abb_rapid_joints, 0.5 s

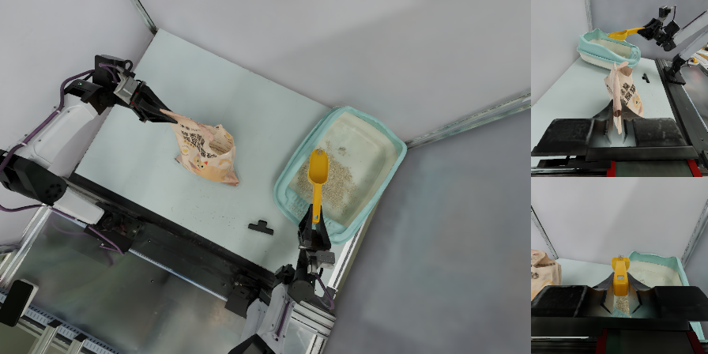R joints -18 78 18 83 -32 14, 360 -317 261, 90 28 33, 30 -95 -2, 21. L joints 6 112 92 -38 87 50, 423 185 246, 14 -99 -4, -98 -14 15, 11. Camera 313 -176 907, 11 4 -99, 44 -90 1
T_ROB_R: MoveAbsJ [-17.9,77.7,17.6,82.8,-32.4,14.2], vmax, fine, tool0;
T_ROB_R: g_MoveTo 21.4;
T_ROB_L: MoveAbsJ [5.8,112.2,92.0,-38.1,86.8,49.7], vmax, fine, tool0;
T_ROB_L: g_MoveTo 10.6;

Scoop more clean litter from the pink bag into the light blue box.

T_ROB_R: MoveAbsJ [-15.1,90.1,28.0,66.6,-15.3,1.4], vmax, fine, tool0;
T_ROB_R: g_MoveTo 0.0;
T_ROB_L: MoveAbsJ [10.1,125.5,94.7,3.2,84.7,-1.6], vmax, fine, tool0;
T_ROB_L: g_MoveTo 0.0;
